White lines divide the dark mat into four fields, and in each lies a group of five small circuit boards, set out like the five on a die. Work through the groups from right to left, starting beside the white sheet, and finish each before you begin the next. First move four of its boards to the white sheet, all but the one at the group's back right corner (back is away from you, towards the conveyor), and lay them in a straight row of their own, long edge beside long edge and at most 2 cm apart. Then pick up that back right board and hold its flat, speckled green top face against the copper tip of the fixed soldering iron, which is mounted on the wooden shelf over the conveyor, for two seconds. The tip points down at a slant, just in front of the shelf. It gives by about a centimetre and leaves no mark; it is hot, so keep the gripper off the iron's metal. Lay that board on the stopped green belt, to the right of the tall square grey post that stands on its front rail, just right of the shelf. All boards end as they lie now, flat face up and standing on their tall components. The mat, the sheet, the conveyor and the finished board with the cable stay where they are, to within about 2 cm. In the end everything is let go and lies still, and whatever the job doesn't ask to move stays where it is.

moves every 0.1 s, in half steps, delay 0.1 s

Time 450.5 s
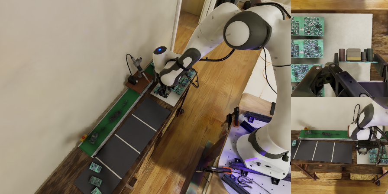C559 R536739398519597487442501419061e584585362

R488464472513530492490
R486478468515532492490
R488488474519534493490
R487490478521534495490
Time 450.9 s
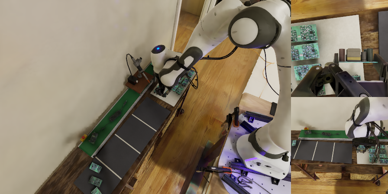C559 R533733394519598491431507428061e583579358

R488490482523534497490
R488488482524532499490
R488486484526532500490
R488486484528532500490
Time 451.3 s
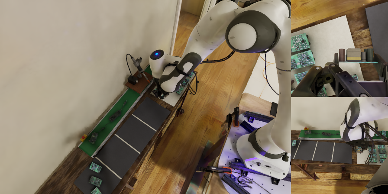C559 R531733390519598497420513442061e579577353

R488486486530532500490
R488486486530530502490
R488486488530530502490
R488486488532530503490
